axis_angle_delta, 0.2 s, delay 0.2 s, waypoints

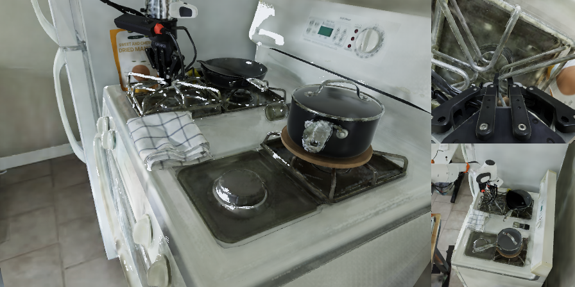R 607 318 64, 0 0 -100, -21 98 0, 11. Camera 223 -380 349, 54 66 -52, 79 -62 4

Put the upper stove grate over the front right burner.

position: -0.5 -0.2 1.6; rotation: 0.55 0.55 -0.63 0.4; gripper: 0.1
